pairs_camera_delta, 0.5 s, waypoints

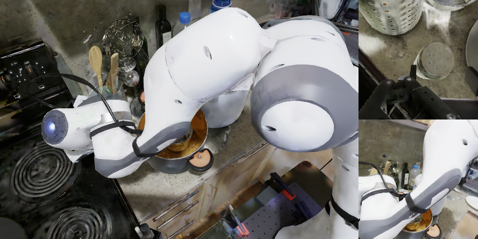R -202 63 823, 14 13 98, 98 12 -15, 68. Camera 784, 0 -59 -81

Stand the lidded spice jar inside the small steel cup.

position x=-6 y=-8 z=+18 rotation rx=+1.4 ry=-2.0 rz=+1.7 grip=+1
